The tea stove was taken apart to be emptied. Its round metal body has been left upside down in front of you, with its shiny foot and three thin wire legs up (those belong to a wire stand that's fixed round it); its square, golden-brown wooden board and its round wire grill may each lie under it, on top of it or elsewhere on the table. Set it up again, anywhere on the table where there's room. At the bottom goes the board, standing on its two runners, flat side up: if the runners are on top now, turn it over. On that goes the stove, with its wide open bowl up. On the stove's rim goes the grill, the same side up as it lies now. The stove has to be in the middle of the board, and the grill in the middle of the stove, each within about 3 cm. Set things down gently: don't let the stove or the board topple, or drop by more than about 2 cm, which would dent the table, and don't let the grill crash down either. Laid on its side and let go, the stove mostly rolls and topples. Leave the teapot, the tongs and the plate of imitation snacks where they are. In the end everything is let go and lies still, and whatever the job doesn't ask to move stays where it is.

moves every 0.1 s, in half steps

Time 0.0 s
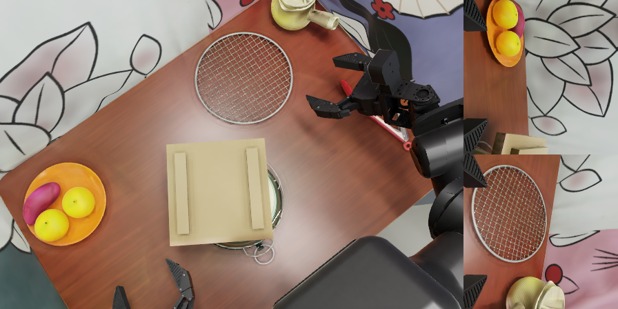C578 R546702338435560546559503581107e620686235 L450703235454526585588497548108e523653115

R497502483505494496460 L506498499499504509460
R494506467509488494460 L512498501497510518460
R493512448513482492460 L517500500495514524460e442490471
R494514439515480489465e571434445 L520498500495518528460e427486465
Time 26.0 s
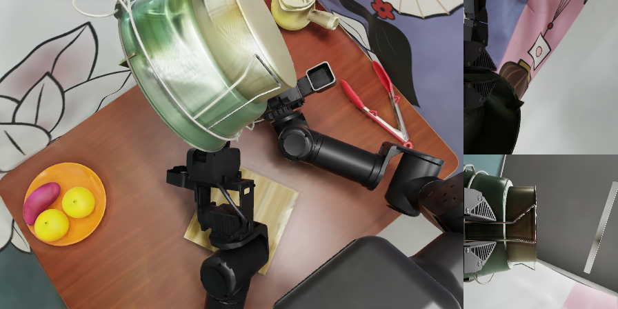C578 R505636315466407488466501594028e592692272 L493642316502467594443422474012e489699178

R498500496 L504500501500502500489
R498500496 L502500501500502500489
L502500501
hold
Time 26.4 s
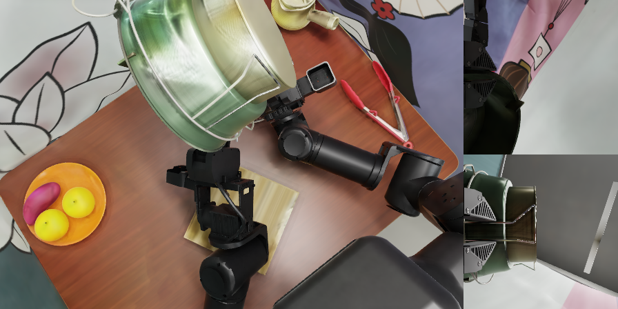C578 R505636315466407488466501594028e592692272 L493642316502467594442423474012e489699178

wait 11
R500502497500498500522
R500502497500498500522
R502510497500498500519 Le464498506
R507520505500500500508 Le453496508
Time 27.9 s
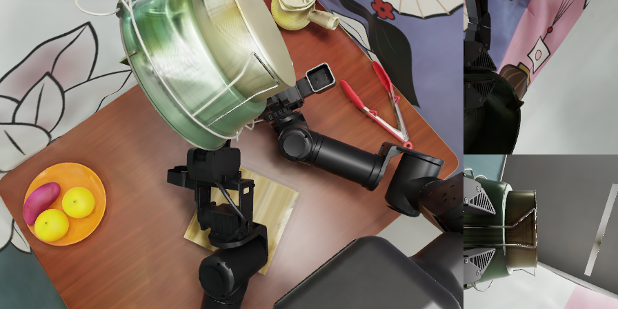C578 R505636313466407487465499594047e593692272 L494644316503468595442422476012e486699178

R520534514499504494500 L501490498
R530542519500506490500 L496486495
R551540529502512480500 L493490495e464496509
R562530534505516472500 L494494498e453494511
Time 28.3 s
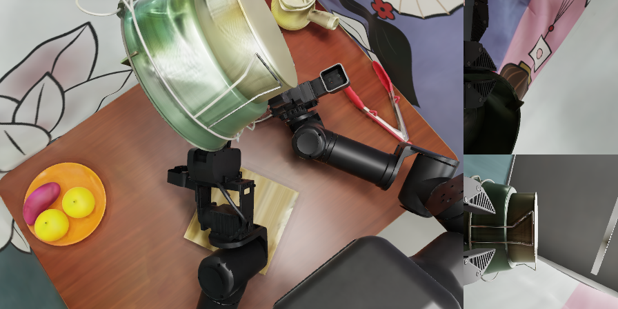C578 R512642316457411487469500595048e601690272 L494642316503467594442423475012e482699179

R544518524504512481500
R539520521501512481500 L499502494497502510490
R551524524500514473500 L495510489493504517490
R547538524491514469500 L496512485491508526490e422480486
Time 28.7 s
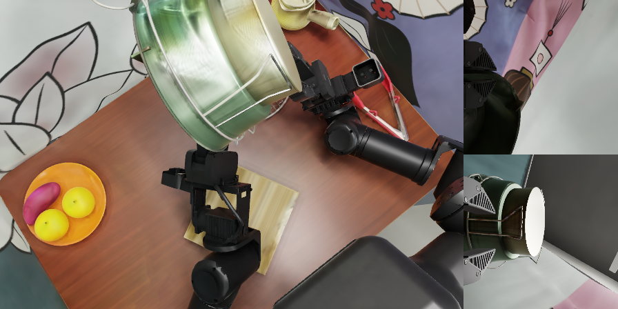C578 R521646320442419490478504597048e617684272 L494644315508471595449417479012e475697177

R530546517481512472500 L493508483489510532490e411474483
R519554508471512475500 L496510482488510533490
R514556508470512476500 L491508481491508533490
R510558503469510478500 L488510482490510535490
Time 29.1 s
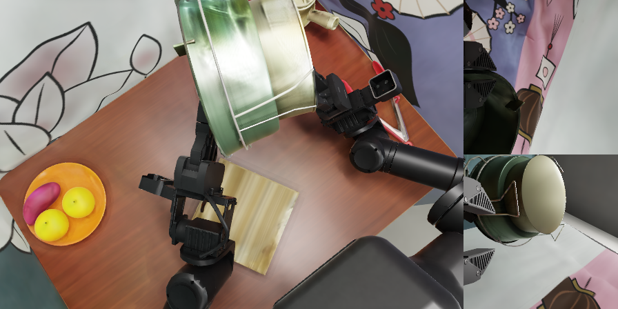C578 R523656321429430509488525596048e630678267 L495647311523483596470405491012e460692173

R509556504467510477500 L487510481488510533490
R509556504469510475500 L486508482489508532490
R512558504469508475500e544466470 L488508482489508532490
R512558504467508477500e539466469 L484506484491508533490
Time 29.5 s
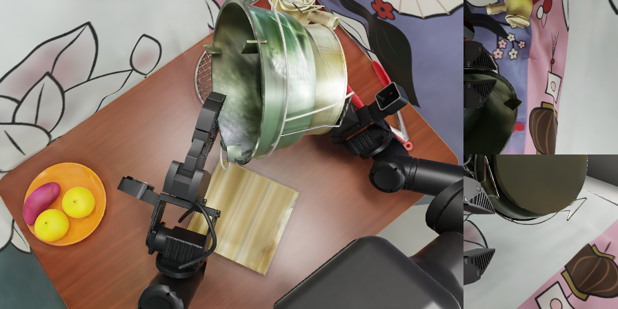C578 R524665321420445526498545589048e638672263 L494651307532497595491400500013e448686170

R513556507469512478500 L484506484491508533490
R510556503470510476500 L484508484489508532490
R510556503469508475500 L484504484489508532490
R510558503467508477500 L483504486489508532490e461458496
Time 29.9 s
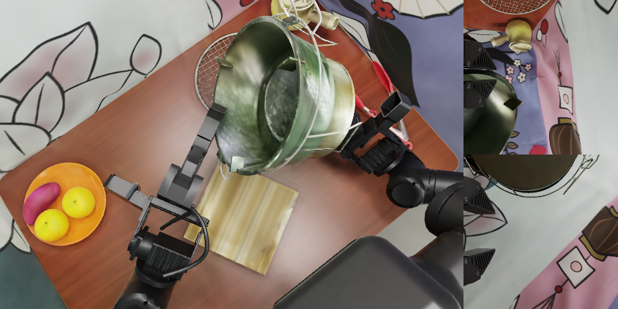C578 R525677322415469544515565575048e646663260 L494655302539517590520403510013e437676169

R510556503469510478500 L480504486491508530490e464460499
R510556503467512481500 L480504486493508530490
R509554501467510484500 L480504486493508530490
R510554503465512490500 L482508487500512527490
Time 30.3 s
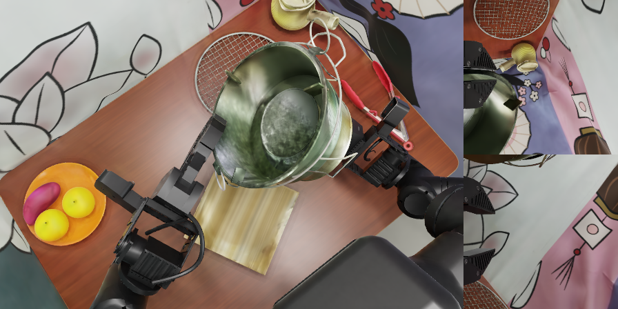C578 R527688322417491555529578556048e649659259 L494658298542531585544411511013e431668168

R510552503466514493500e504502471 L481508489507516525490
R510554503465516494500e500508466 L478512489509516521490
R513552507464518496500 L478510489512516521490
R510552503464516496500 L479512488512518521490
